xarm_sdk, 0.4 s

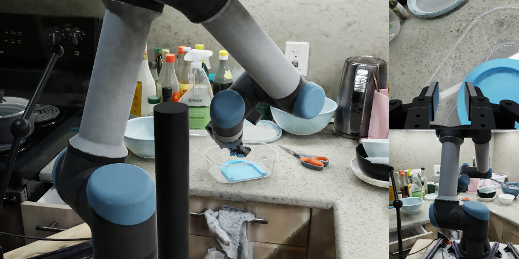R 487 216 72, 56 51 -66, 27 -86 -43, 26. Camera -443 -673 631, 63 69 -37, 74 -67 0
arm.set_servo_cartesian([487.1, 215.7, 71.9, -146.7, -38.0, -4.5])
arm.set_gripper_position(263)

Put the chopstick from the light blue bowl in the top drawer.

arm.set_servo_cartesian([565.2, 251.6, 137.1, -137.7, -26.5, -27.5])
arm.set_gripper_position(264)
